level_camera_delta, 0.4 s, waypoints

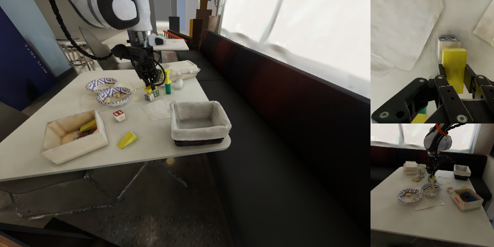R -160 272 532, 0 100 0, -89 0 46, 29. Camera 329, 2 69 72, 100 -3 0

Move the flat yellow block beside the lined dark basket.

R530504319500519500472
